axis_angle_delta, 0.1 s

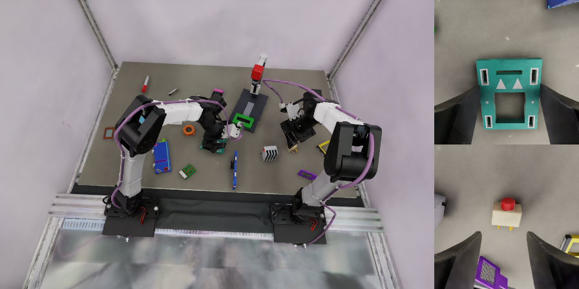R 289 -320 57, 18 13 -98, 51 -86 -2, 57. L 290 6 18, -10 -46 -88, -98 21 0, 74. Camera -192 -1 869, 49 1 -87, 4 -100 2

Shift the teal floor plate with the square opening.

right position: 0.0 0.0 0.0; rotation: -0.07 -0.98 0.19 0.1
left position: -0.4 -1.3 -0.2; rotation: -1.00 0.02 -0.01 1.6; gripper: 6.0
